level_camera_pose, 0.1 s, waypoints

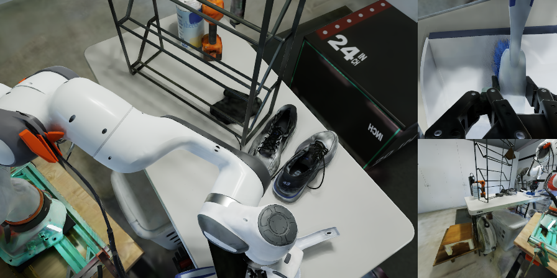R 97 879 150, -6 100 0, -26 -1 96, 36. Camera 947, 0 86 51, 100 0 0
R524720287494600500474499596036

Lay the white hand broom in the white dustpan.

R525720287497600498472501596000
